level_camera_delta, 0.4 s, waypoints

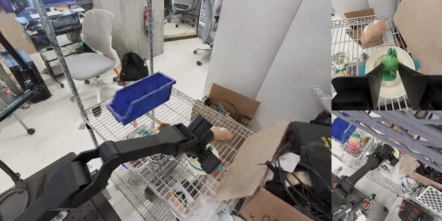R 162 574 392, 53 76 37, 57 0 -82, 28. Camera 649, 2 68 74, 100 -3 0

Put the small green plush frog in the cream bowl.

R503528500499501501472
